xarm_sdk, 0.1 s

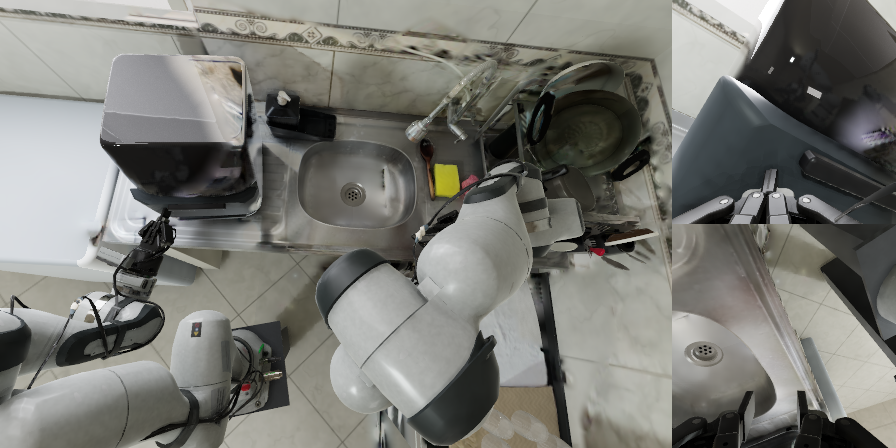R 232 -358 199, 14 54 -83, -84 51 19, 40. L 415 340 167, 90 -44 7, -41 -77 48, 0. Camera 97 -13 1014, 25 -12 -96, -16 -98 8
right.set_servo_cartesian([232.4, -358.2, 199.4, 167.4, 31.6, -128.1])
right.set_gripper_position(381)
left.set_servo_cartesian([415.3, 340.0, 167.3, 81.7, -61.0, 71.3])
left.set_gripper_position(0)

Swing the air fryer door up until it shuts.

right.set_servo_cartesian([232.3, -358.5, 199.4, 167.4, 31.5, -128.1])
right.set_gripper_position(377)
left.set_servo_cartesian([428.4, 341.4, 174.0, 80.0, -61.3, 71.5])
